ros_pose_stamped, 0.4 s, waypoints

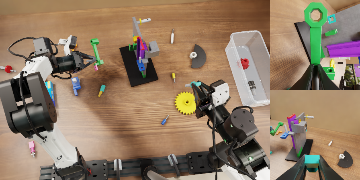R 218 -167 239, 93 34 -15, 35 -94 0, 18. L 409 185 120, 34 -85 -41, -22 -49 84, 7. Camera -41 47 891, 37 -2 -93, -8 -100 -1
right_pose: {position: {x: 0.2185, y: -0.1670, z: 0.2394}, orientation: {x: -0.745, y: -0.133, z: -0.643, w: 0.116}}
right_gripper: {position: 0.0176}
left_pose: {position: {x: 0.4087, y: 0.1847, z: 0.1196}, orientation: {x: 0.839, y: -0.009, z: 0.209, w: 0.503}}
left_gripper: {position: 0.0072}

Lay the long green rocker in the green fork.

right_pose: {position: {x: 0.2185, y: -0.1668, z: 0.2393}, orientation: {x: -0.745, y: -0.134, z: -0.643, w: 0.116}}
right_gripper: {position: 0.0000}
left_pose: {position: {x: 0.4189, y: 0.0850, z: 0.1285}, orientation: {x: 0.749, y: -0.004, z: 0.158, w: 0.644}}
left_gripper: {position: 0.0000}
